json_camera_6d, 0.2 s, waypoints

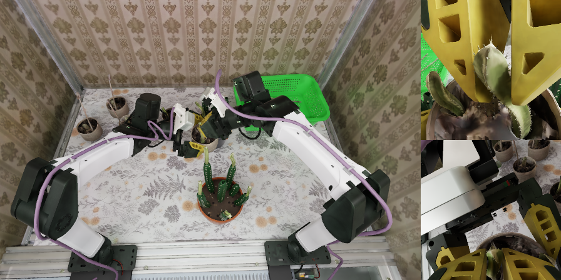R -23 -38 681, -82 19 54, 31 -64 70, 11. L -22 -13 726, 97 13 23, 2 85 -53, 83. Camera 840, 2 -54 -84
{"right": {"position": [-0.023, -0.038, 0.681], "rotation": [-0.472, -0.747, -0.468, 0.313, -0.638, 0.703], "gripper": 0.011}, "left": {"position": [-0.022, -0.013, 0.726], "rotation": [0.261, -0.515, -0.816, 0.016, 0.848, -0.530], "gripper": 0.083}}

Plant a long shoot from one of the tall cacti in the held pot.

{"right": {"position": [-0.022, -0.038, 0.680], "rotation": [-0.472, -0.747, -0.468, 0.313, -0.638, 0.703], "gripper": 0.021}, "left": {"position": [-0.021, -0.013, 0.725], "rotation": [0.260, -0.516, -0.816, 0.018, 0.848, -0.530], "gripper": 0.072}}
